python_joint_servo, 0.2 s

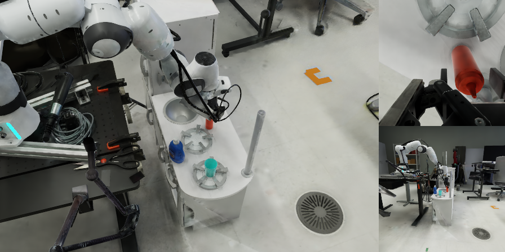R joints -2 75 9 -81 -10 163 -31, 673 90 79, 12 10 -99, -64 77 0, 57. Camera 358 -840 1202, 15 62 -77, 97 -23 1
arm.servo_j([-0.033, 1.312, 0.149, -1.420, -0.180, 2.848, -0.535])
arm.gripper.move(0.057)

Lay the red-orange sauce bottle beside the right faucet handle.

arm.servo_j([-0.033, 1.313, 0.149, -1.420, -0.180, 2.849, -0.535])
arm.gripper.move(0.053)
